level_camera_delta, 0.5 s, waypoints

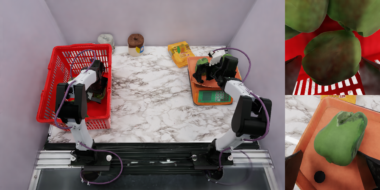R 342 814 612, -36 47 81, 92 1 40, 103. L -249 917 522, -24 96 14, 23 -9 97, 103. Camera 959, 0 87 49, 100 0 0

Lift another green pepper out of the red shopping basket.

R517444494513503497501 L496511505501499502501
